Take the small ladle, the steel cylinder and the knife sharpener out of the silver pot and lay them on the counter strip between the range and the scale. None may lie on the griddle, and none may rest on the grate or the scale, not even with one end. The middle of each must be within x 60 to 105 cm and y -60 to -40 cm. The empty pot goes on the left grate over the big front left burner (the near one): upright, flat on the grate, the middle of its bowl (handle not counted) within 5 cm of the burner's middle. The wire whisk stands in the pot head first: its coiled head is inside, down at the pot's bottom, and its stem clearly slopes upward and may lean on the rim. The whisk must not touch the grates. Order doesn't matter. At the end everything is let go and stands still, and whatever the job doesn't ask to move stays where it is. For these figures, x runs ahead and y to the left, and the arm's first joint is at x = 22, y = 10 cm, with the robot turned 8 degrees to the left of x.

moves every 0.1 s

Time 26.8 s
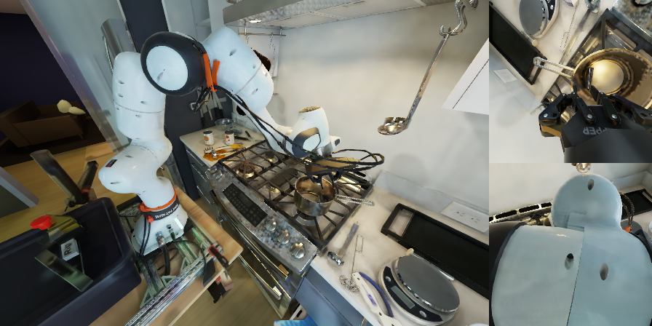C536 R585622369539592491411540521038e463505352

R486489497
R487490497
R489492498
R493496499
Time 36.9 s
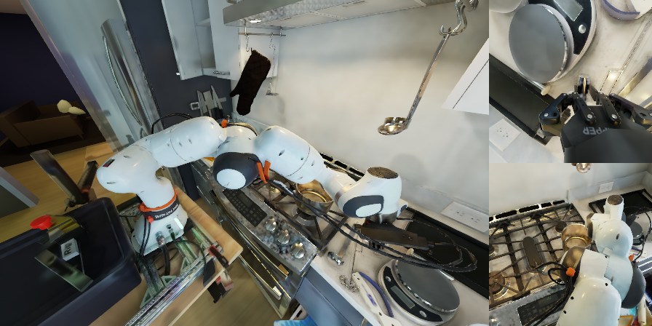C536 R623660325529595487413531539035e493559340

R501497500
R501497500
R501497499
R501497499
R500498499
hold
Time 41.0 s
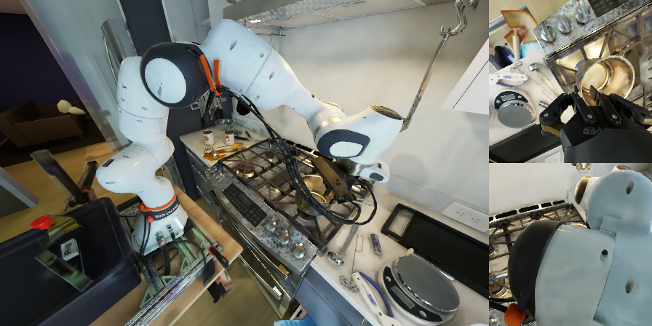C536 R577620350497599514479486597035e468510345

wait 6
R503510502
R504519505
R504531506
R504540508
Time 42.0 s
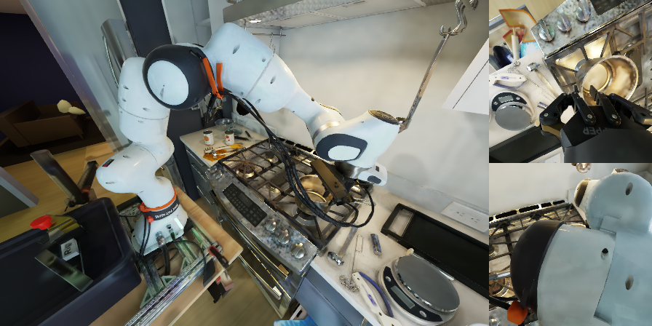C536 R577624350497599514479485597035e469511345

R504537508
R504531507
R504518505
R504509503
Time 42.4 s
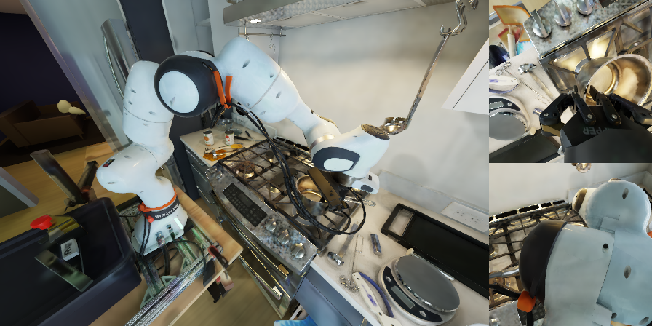C536 R577633352496599515479485597035e472514345

R504503502
R503501502
R503502502
R503502501
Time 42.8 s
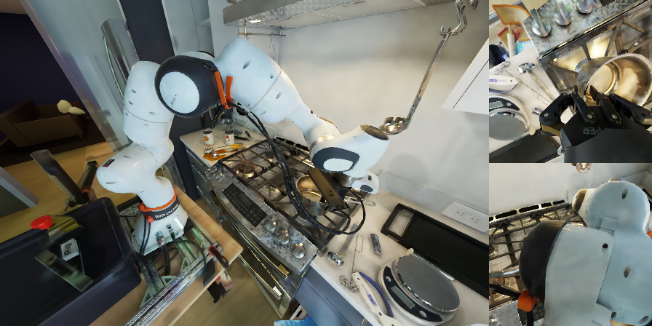C536 R577633352497599515479485597035e472514345

R503502501499499500464
R503502499499500500464
R503502498499500500467
R502502497499500500477
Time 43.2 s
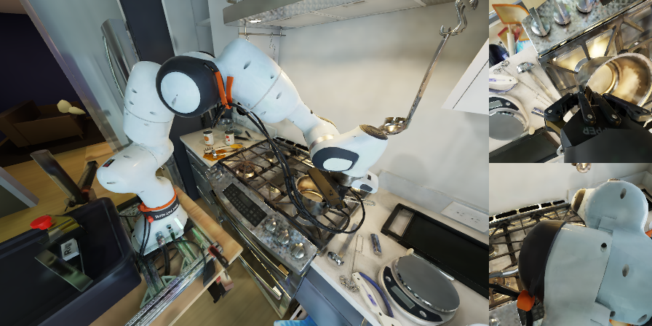C536 R578633353497599514479485597010e472514345

R502502498499500500486
R501501500499499500493
R500502500499499500493
R500502500500499500493
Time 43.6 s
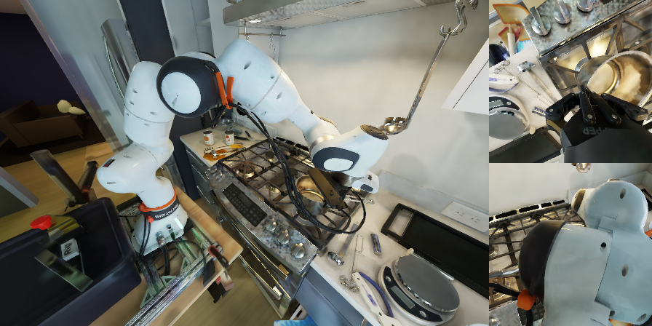C536 R578633353497599514479486597007e473514345

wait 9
R500493499
R500485499
R498472502
R496459504
R486456516500498501493
R476454529
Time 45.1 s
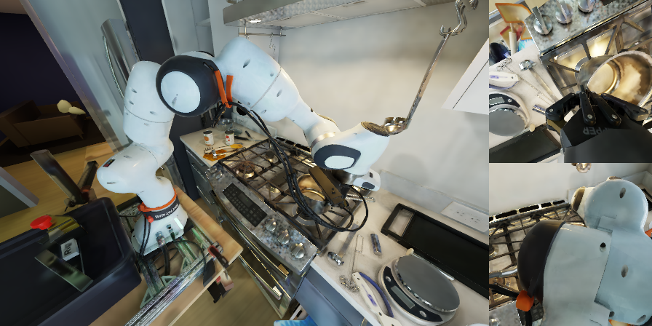C536 R579631354497599513477486596007e472513346

R461458547500496501493
R446465560500495501493
R435470569500495501493
R430473572500495500493
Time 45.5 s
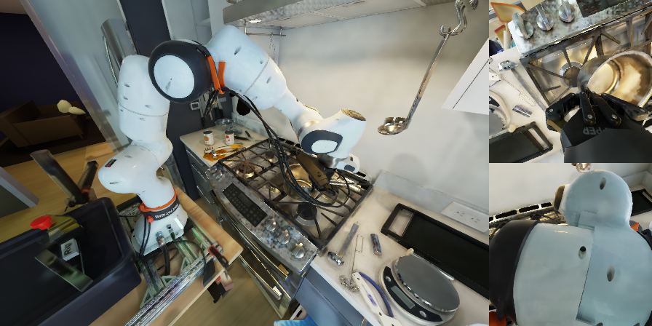C536 R568627371494599513469486594007e466508351

R429474571500495498493
R429475569501496498493
R430475567501496498493
R431476566501497498493
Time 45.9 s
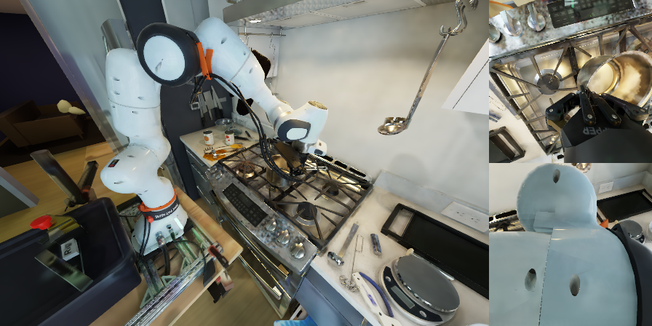C536 R550627394492599512460486591007e456501358

R433476566501497497493
R434477566501497497493
R434478566501497497493
R435478565502497498493
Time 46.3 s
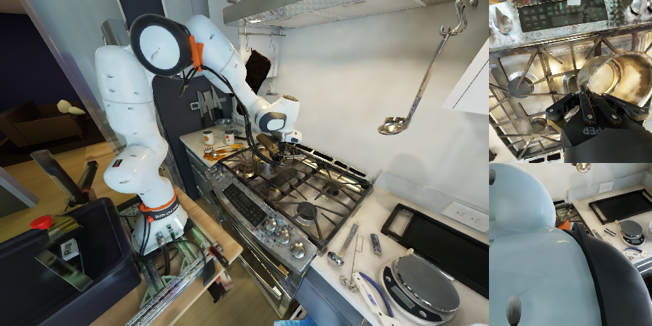C536 R532626417491599511452486587007e448497363

R437479563502497498493
R440480562502497498493
R446481556501498498493
R451482551501498498493
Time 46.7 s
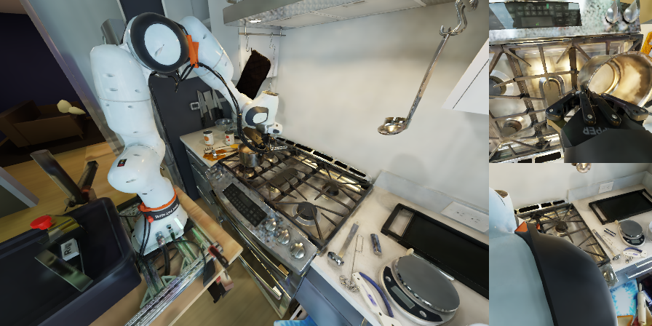C536 R515625438490599511445486583007e443496368

R461487539
R470493530501501497493
R482502515501502497493
R491511505501502498493
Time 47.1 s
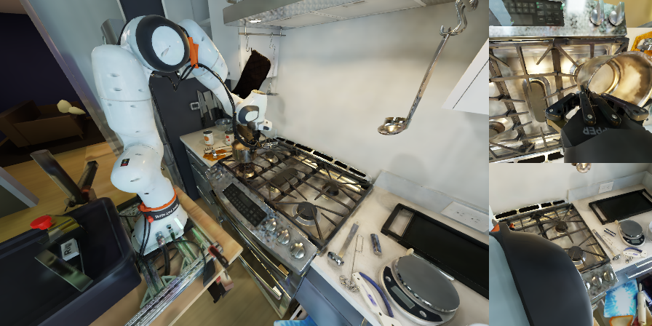C536 R505627448490599511443485581007e442496371

R497512499500503498493
R501510497500503498493
R502505498500504498493
R502500498500504498493
